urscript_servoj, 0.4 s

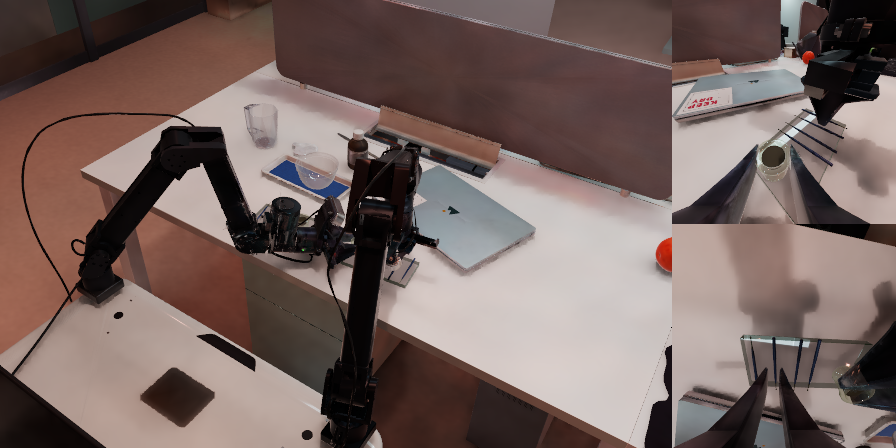R joints 19 122 97 -65 0 -169, 384 -170 39, 0 0 -100, -13 99 0, 14. L joints -42 131 55 65 1 1, 391 -74 36, 69 -69 -21, -71 -71 0, 35. Camera -508 -617 940, 65 43 -63, 56 -83 0
servoj([0.3232, 2.1219, 1.6988, -1.1318, -0.0064, -2.9413]) # right
rq_move(215) # right
servoj([-0.7329, 2.2821, 0.9579, 1.1406, 0.0174, 0.0226]) # left
rq_move(154) # left

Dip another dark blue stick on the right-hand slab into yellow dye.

servoj([0.3220, 2.1377, 1.6548, -1.0708, -0.0105, -2.9416]) # right
rq_move(213) # right
rq_move(179) # left
